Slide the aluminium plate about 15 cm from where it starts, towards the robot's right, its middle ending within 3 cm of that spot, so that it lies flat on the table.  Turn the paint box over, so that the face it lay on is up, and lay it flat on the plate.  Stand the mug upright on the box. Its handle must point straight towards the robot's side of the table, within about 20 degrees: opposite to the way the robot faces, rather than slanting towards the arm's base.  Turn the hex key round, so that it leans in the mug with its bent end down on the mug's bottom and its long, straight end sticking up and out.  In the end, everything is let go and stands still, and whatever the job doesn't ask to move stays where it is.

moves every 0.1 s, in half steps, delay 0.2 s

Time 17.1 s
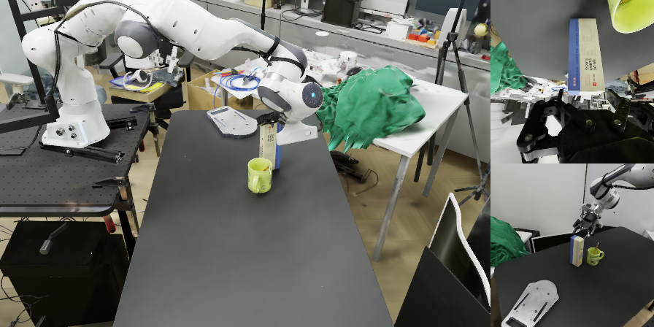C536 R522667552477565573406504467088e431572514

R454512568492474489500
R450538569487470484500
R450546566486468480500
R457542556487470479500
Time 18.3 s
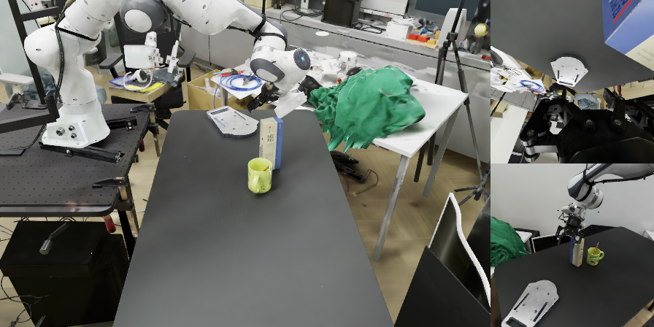C536 R507673584464575555430518431076e430560527

R462530555489468474493
R460530559489466474500
R459530561489464474500
R464528555490468476500
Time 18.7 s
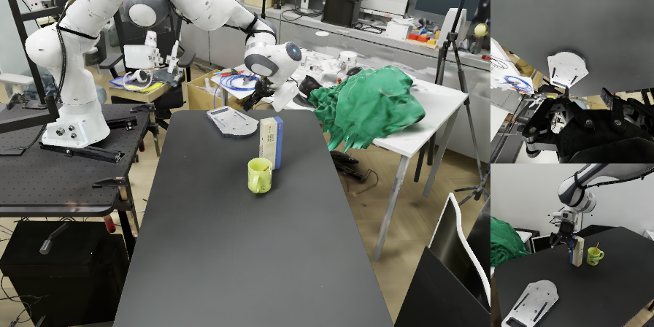C536 R501677594463580547444521420068e430558532

R464528561489466474493e494486520
R463528565490464473493e496488518
R467524558492468475494
R466528565493468476500
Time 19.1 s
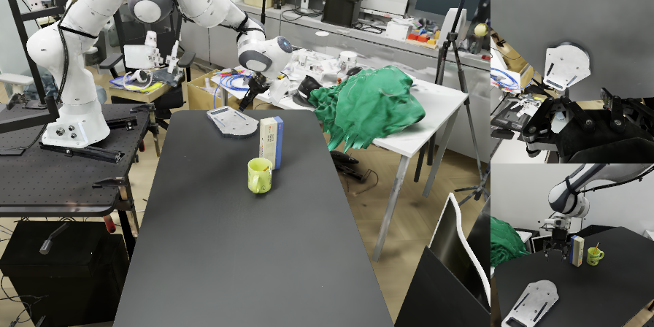C536 R496682604464585537460522411060e430557537

R467530569493466473500
R471528565493468476500
R469528571494466475493
R469528573493464473493e503504531
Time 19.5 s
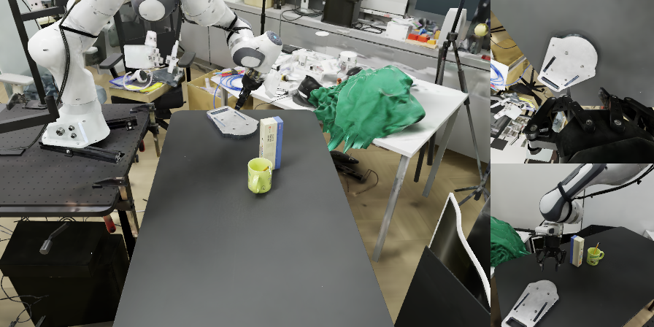C536 R490686613466589529476522405060e430557542

R473526566494466475494e503506525
R471528573496466476500
R471530582497468475500
R476528578497472477500
